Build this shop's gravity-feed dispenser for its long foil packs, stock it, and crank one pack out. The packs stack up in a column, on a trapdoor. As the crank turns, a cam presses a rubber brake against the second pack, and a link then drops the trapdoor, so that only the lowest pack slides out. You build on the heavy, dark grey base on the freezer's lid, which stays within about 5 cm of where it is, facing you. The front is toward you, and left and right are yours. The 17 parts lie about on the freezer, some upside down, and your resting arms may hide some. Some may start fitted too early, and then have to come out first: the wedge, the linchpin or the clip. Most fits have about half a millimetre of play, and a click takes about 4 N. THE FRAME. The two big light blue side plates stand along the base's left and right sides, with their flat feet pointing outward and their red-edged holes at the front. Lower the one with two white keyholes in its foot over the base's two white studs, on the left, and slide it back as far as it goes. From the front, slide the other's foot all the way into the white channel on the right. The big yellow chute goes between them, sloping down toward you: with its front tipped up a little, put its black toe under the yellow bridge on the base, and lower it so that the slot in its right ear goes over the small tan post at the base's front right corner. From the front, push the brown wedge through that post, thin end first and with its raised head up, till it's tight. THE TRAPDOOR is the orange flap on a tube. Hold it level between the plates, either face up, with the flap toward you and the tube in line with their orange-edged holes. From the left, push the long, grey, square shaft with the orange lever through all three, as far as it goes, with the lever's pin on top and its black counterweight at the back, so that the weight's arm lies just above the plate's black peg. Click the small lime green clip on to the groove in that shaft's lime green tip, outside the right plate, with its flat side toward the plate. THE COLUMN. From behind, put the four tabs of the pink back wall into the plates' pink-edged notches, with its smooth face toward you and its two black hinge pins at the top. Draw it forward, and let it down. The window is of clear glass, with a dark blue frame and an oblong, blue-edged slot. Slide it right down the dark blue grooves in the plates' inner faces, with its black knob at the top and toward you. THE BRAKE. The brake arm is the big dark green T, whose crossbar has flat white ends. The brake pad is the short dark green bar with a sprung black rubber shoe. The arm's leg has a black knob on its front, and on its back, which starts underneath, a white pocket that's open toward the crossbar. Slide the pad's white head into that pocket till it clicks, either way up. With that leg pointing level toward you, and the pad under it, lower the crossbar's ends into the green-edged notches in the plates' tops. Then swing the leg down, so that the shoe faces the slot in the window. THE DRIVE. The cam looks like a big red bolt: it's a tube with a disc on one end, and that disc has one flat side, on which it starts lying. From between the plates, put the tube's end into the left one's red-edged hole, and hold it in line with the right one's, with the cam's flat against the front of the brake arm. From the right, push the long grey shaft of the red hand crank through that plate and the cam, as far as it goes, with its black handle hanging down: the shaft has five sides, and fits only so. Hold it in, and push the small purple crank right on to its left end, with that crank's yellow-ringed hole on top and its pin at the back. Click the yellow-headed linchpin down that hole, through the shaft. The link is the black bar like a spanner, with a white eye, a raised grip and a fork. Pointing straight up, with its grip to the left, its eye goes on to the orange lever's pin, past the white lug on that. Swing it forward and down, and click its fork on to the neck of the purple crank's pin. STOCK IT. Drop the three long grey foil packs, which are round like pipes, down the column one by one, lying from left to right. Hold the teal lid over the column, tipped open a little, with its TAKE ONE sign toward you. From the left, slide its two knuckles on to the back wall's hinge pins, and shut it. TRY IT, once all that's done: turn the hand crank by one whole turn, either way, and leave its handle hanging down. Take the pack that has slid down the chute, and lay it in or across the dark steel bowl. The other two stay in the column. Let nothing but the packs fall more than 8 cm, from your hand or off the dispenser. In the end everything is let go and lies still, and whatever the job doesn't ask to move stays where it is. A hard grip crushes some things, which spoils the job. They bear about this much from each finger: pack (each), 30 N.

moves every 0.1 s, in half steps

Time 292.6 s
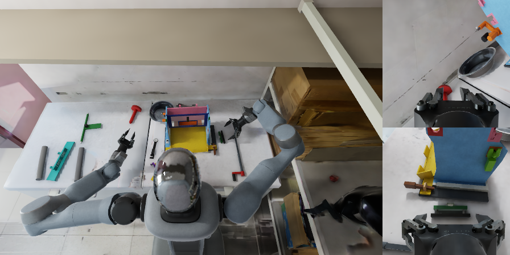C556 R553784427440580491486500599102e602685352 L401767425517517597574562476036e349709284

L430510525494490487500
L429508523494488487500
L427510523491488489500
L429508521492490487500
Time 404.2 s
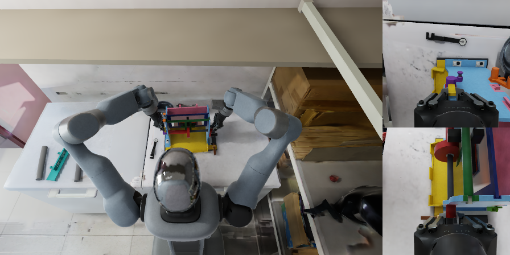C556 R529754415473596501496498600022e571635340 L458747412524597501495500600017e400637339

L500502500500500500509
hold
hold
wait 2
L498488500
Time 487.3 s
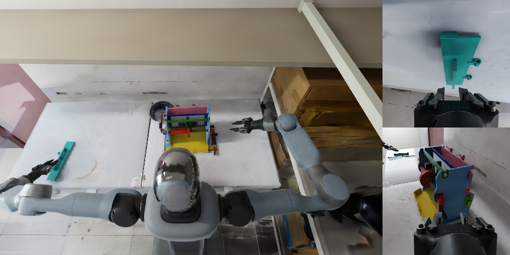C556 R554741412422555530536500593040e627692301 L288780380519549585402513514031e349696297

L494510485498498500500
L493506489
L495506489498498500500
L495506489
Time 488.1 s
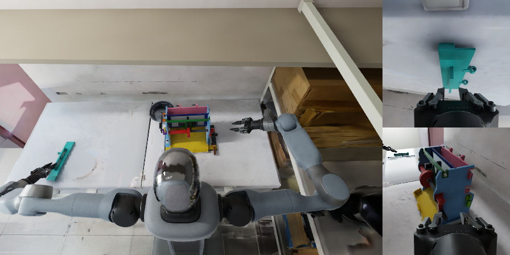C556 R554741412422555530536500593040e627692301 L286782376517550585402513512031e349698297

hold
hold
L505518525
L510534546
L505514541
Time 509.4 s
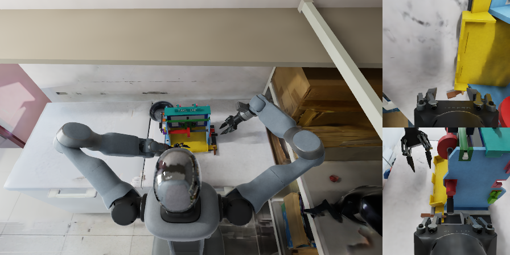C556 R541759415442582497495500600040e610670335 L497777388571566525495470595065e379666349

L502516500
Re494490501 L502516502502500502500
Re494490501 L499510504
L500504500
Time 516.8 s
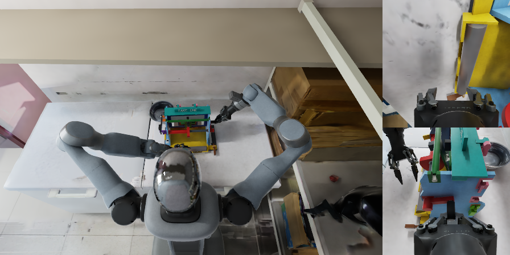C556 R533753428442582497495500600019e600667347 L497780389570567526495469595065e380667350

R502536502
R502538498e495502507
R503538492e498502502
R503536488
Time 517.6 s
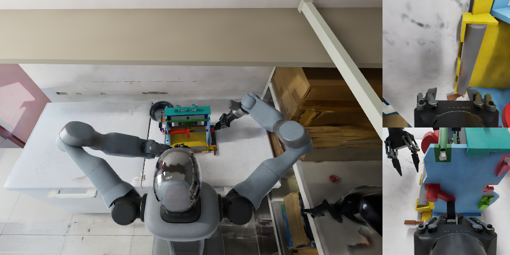C556 R533766423443582497495500600019e602670346 L497780389570567526495469595065e380667350

R502518470
R503512474
R503508478
R502504488
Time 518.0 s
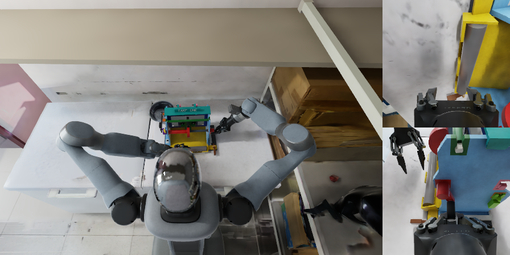C556 R534769419442582497495500600018e604670343 L497780389570567526495469595065e380667350

R501502490
R502502488
R502502484
R502502488
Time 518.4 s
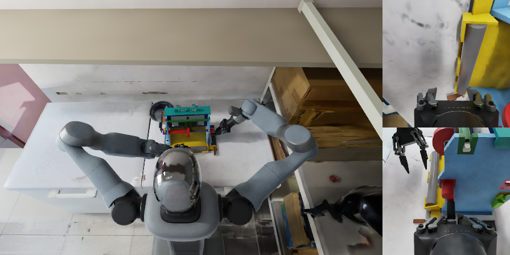C556 R534769417442582497495500600018e605670342 L497780389570567526495469595065e380667350

R501502490
R503500490
R503500492
hold
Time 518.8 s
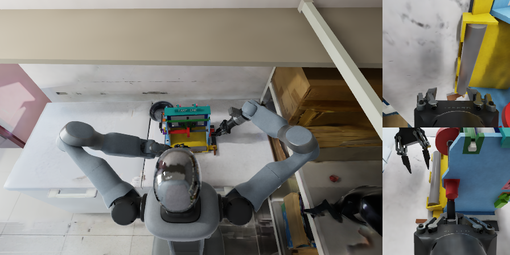C556 R534769415442582497495500600018e606670341 L497780389570567526495469595065e380667350

hold
hold
R502500500500502500515
R502500500500502500515
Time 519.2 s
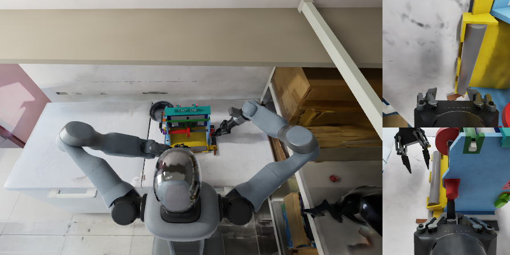C556 R534769415442582497495500600024e606670340 L497780389570567526495469595065e380667350

R500500500500500500512
hold
hold
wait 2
R504492501
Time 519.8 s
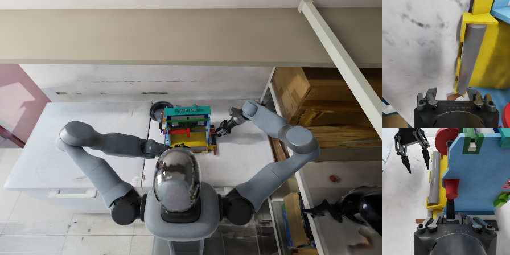C556 R534769415442582497495500600031e607670340 L497780389570567526495469595065e380667350

R510484499
R520470503
R528462504
R530458506
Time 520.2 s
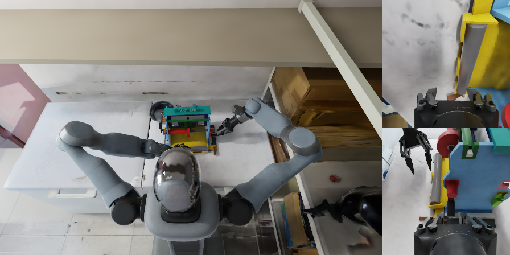C556 R538763415442582497495500600031e608668338 L497780389570567526495469595065e380667350

R530458506
R520476504
R510492503
R504500501
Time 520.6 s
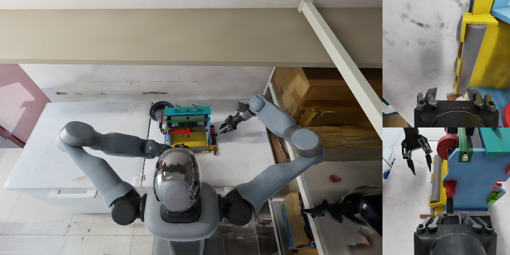C556 R541759415442582497495500600031e608667336 L497780389570567526495469595065e381668351

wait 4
L511512524
L524524547
L529528560
L527528560
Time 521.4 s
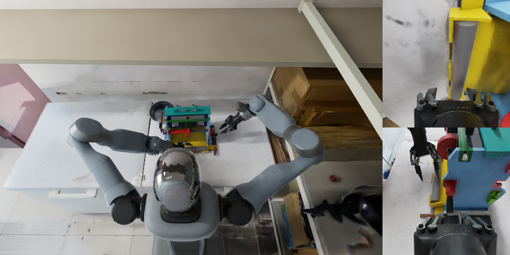C556 R541759415442582497495500600031e608667336 L501785397570567525496469595065e387670357

L515516538
L518516520
L527522511
L519516506
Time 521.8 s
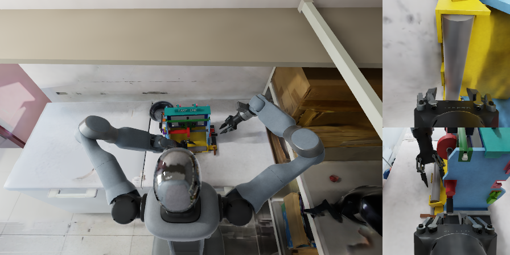C556 R541759415442582497495500600031e608667336 L505789401570567525496469595065e391674362

L511506505
L511504507
L508504503
hold
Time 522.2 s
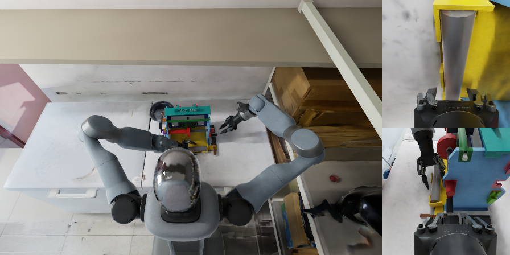C556 R541759415442582497495500600031e608667336 L507790402570567525496469595065e393675364

L502498502500498500494
L502498502500498500494
L502498498500500500488
L500500498500500500488
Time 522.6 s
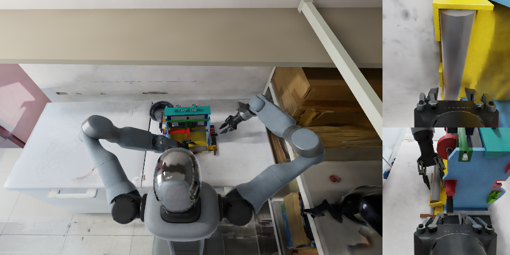C556 R541759415442582497495500600031e608667336 L507790402569567526495469595055e393675364

L500500500500500500488
L500500500500500500488
L500500500500500500488
L500500500500500500488
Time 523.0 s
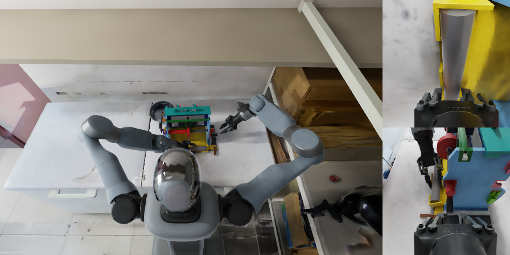C556 R541759415442582497495500600031e608667336 L507790402569567526495469595040e393675364

L500500500500500500488
L500500500500500500488
L500500500500500500488
L500500500500500500488
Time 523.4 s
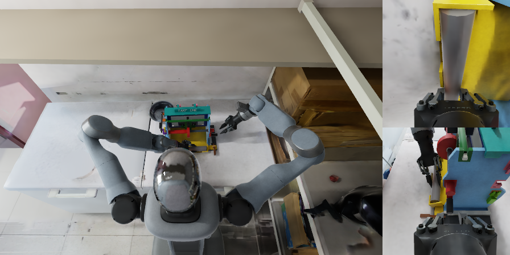C556 R541759415442582497495500600031e608667336 L507790402569567526495469595031e393675364

L500500500500500500488
L500500500500500500494
L500500500500500500494
L500496500500500500494
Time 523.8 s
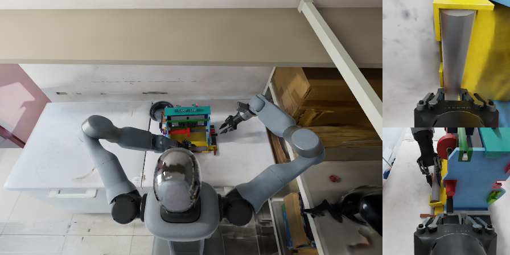C556 R541759415442582497495500600031e608667336 L507790402569567526495469595030e393675364

L500492500500500500504
L500480500
L500470500
L502464502
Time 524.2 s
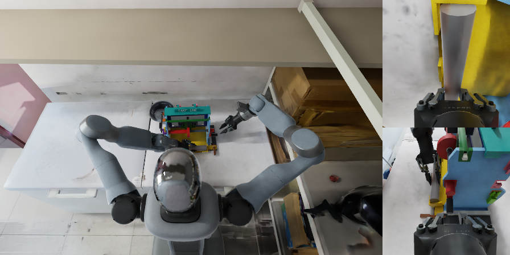C556 R541759415442582497495500600031e608667336 L507786402569567525495469595030e392672362

L502464502
L500478502
L500492502
hold
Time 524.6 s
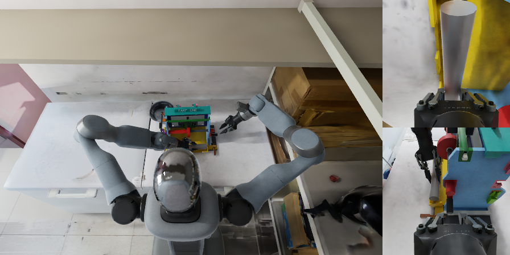C556 R541759415442582497495500600031e608667336 L507783402569567526495469595030e391670361

hold
L504486480
L511472461500502502500
L519440444502506500500
L520418440
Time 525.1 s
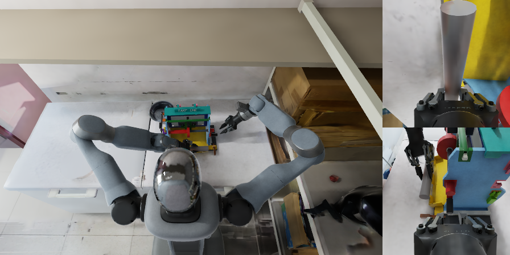C556 R541759415442582497495500600031e608667336 L509775394569568525497469595030e390665357

L510402455504502499500
L502394470506502499500
L492390499508500499500
L486392514508498499500
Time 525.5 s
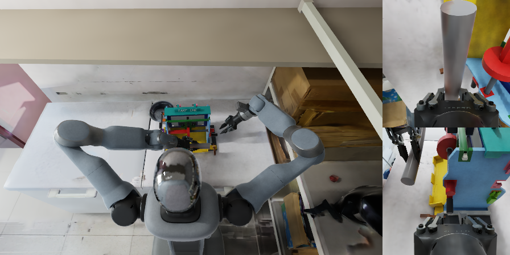C556 R541759415442582497495500600031e608667336 L509754390569567527497465594030e384656345

L477396535510494497500
L474398543510494497500
L471402553508494497500
L470402563510492497500
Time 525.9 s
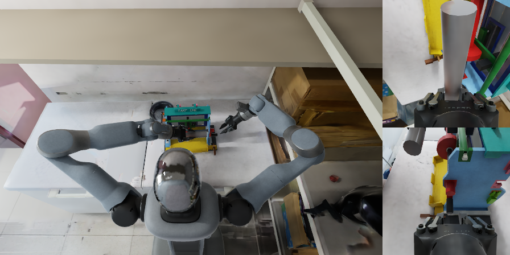C556 R541759415442582497495500600031e608667336 L503734398569565533493460592030e378651333

L465410570510490497500
L465414572510492497500
L459422582510492497500
L456426589508490497500
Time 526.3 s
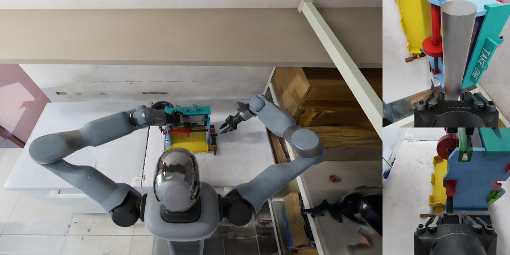C556 R541759415442582497495500600031e608667336 L496719412568562540488455589030e375650328

L459444582506490497500
L462458574508492499500
L466470564506494499500
L479482540
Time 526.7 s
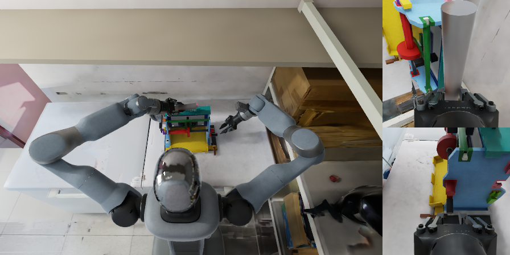C556 R541759415442582497495500600031e608667336 L490711424567559546484451586030e375650328

L477492541502496500500
L471496555502496500500
L461494572504492501500
L476498545
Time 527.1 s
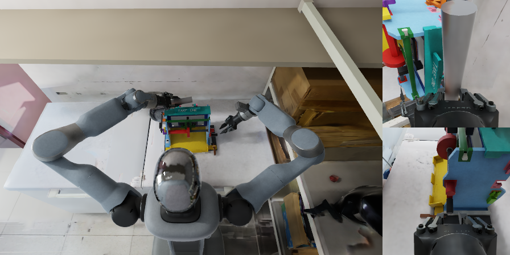C556 R541759415442582497495500600031e608667336 L484709435565558549481450584030e376651330

L477504541
L471512553502496500500
L459516569504492501500
L477510541
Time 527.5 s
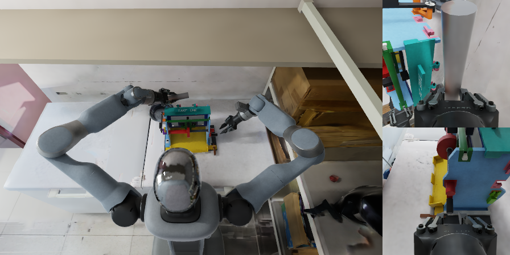C556 R541759415442582497495500600031e608667336 L478712445563557552479448583030e378652334

L475514539
L471522551502496502500
L460530563502492502500
L477518537
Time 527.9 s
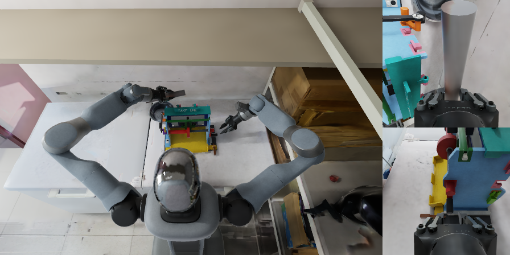C556 R541759415442582497495500600031e608667336 L474716453562558554478447582030e379654338

L475522535502496502500
L472530545
L465542556502496502500
L475528537
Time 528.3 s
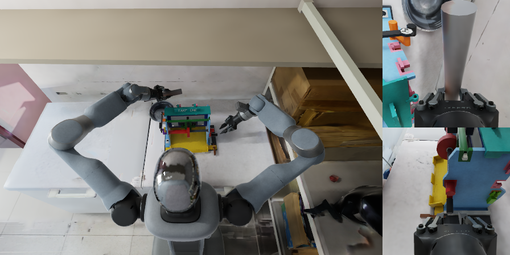C556 R541759415442582497495500600031e608667336 L468722462560558555477446581030e381657343

L480528532502496500500
L477538539504496501500
L468554544
L478534528
